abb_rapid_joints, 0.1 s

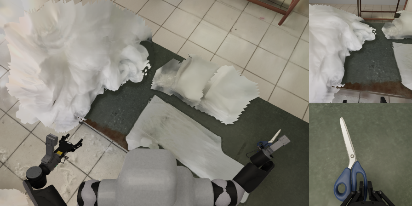R joints -16 9 51 -103 36 61 -27, 222 -630 63, 27 -52 -81, -86 -51 4, 7. L joints 44 17 -58 -119 -13 25 -69, 265 425 214, 76 -31 -57, -39 -92 -1, 70. Camera 5 -8 1332, 38 1 -93, 0 -100 -1
T_ROB_R: MoveAbsJ [-16.4,9.0,50.7,-103.3,36.4,60.6,-27.1], vmax, fine, tool0;
T_ROB_R: g_MoveTo 7.5;
T_ROB_L: MoveAbsJ [43.6,16.7,-57.7,-119.0,-13.0,25.0,-68.5], vmax, fine, tool0;
T_ROB_L: g_MoveTo 70.4;

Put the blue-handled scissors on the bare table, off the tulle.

T_ROB_R: MoveAbsJ [2.3,12.3,53.2,-89.8,40.3,62.1,-43.2], vmax, fine, tool0;
T_ROB_R: g_MoveTo 0.0;
